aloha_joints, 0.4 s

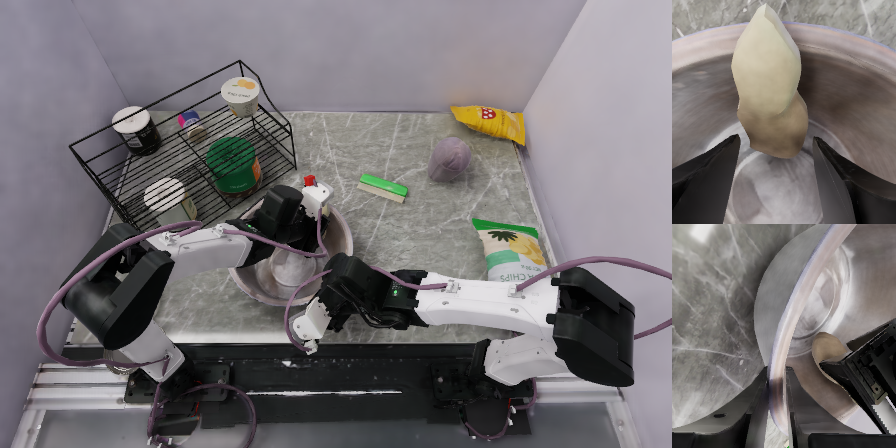R joints 66 81 44 -13 -2 -71, 168 12 101, 24 61 -76, 59 53 61, 15. L joints -38 95 48 6 2 1, 321 47 69, 57 -49 -66, -65 -76 1, 61. Camera -123 8 861, 51 -2 -86, -1 -100 2
[-0.669, 1.665, 0.834, 0.101, 0.036, 0.014, 0.70, 1.145, 1.414, 0.760, -0.221, -0.031, -1.231, 0.17]

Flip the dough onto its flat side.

[-0.677, 1.888, 1.299, -0.583, 0.018, 0.021, 0.70, 1.145, 1.414, 0.760, -0.221, -0.031, -1.231, 0.08]
